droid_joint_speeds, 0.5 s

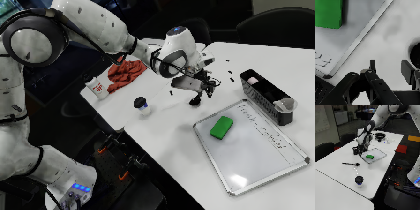R joints -18 44 4 -105 -4 152 -22, 639 -153 109, 9 2 -100, -14 99 0, 45. Camera 215 -632 684, 29 73 -62, 66 -62 -42

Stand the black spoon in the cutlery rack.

[0.17, 0.16, 0.02, 0.19, -0.01, 0.04, 0.07, 0.49]
